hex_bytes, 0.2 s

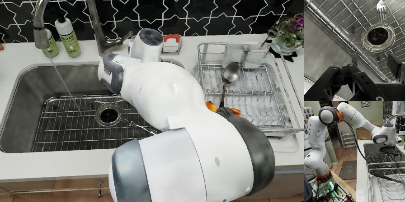R -88 760 553, -24 95 18, -60 0 -80, 53. Camera 764, -1 84 54, 100 1 0

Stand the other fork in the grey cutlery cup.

84C89B92C7EA8CA73E62F
